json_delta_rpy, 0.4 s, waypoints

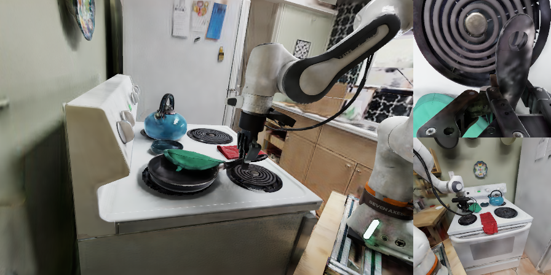R 365 282 54, 0 0 -100, -76 65 0, 29. Camera 104 813 320, 59 -74 -32, -75 -65 13

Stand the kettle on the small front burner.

{"arm": {"position": {"x": -5.3, "y": 10.5, "z": 1.2}, "rotation": {"roll": -0.1, "pitch": 0.0, "yaw": -3.4}, "grip": 0.00}}
